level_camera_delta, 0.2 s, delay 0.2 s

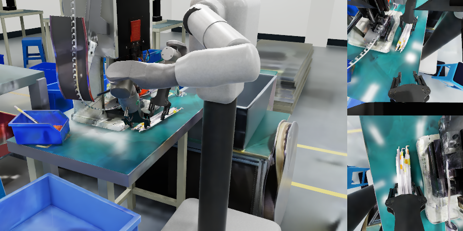R -61 536 1300, -23 91 -35, -85 -1 53, 47. L -112 471 1057, 9 77 63, 99 -1 -13, 43. Camera 818, 1 38 93, 100 -1 0

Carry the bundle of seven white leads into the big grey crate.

R505481498498500500493 L500500500500500500501
